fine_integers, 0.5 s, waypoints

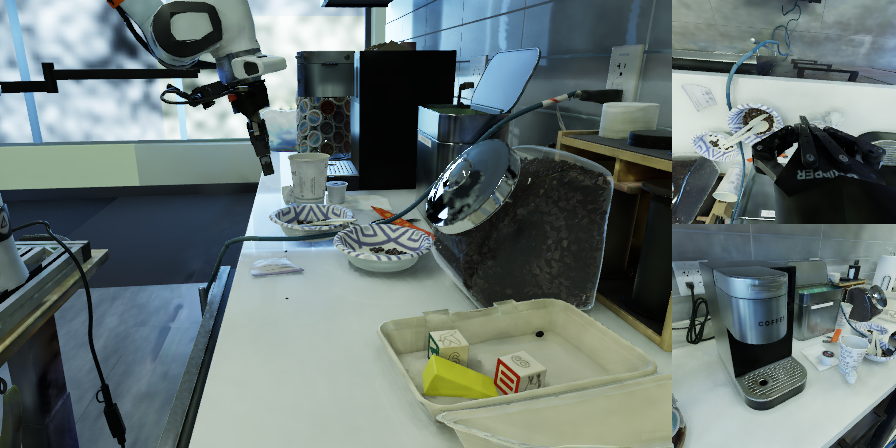R 500 122 103, 21 -1 -98, -5 100 -2, 0. Camera 563 -816 286, 7 95 -30, 100 -8 -1
50017,12164,10349,-788,29330,-218,0

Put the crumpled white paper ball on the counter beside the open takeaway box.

49177,14888,10423,2378,28729,-855,4000
